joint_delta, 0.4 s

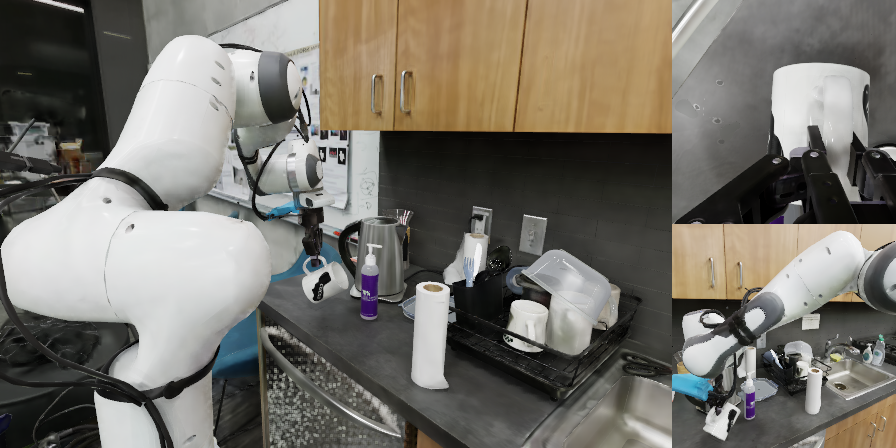R joints 43 41 -6 -86 -3 127 94, 573 421 141, 5 -9 -100, 82 58 -1, 18. Camera -104 -398 517, 66 71 -24, 73 -68 0

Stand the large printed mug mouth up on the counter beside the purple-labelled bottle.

R641601412607344442632482
